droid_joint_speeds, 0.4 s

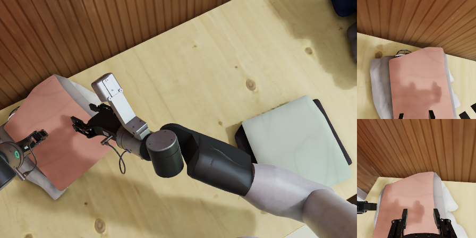R joints 21 12 -41 -100 57 34 -38, 525 54 150, 77 40 -50, 29 -91 -30, 46. L joints -57 49 60 -96 -140 34 65, 514 185 155, 38 -22 -90, 16 -94 30, 45. Camera 109 41 1092, 31 -17 -94, -48 -88 0

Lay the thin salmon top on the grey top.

[-0.02, 0.01, 0.00, -0.03, 0.00, 0.00, -0.02, 0.34, 0.02, 0.02, -0.01, -0.05, 0.02, -0.04, -0.02, 0.35]
